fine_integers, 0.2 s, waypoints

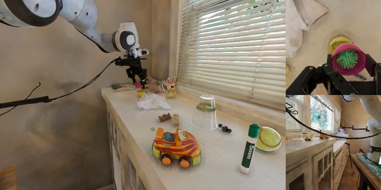R 767 188 91, 24 4 -97, -22 97 -1, 59. Camera 194 -461 263, 66 70 -28, 73 -69 -1
76682,18764,9073,-3289,28806,213,5883

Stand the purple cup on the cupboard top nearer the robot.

71545,19134,9211,-3305,28912,347,1923
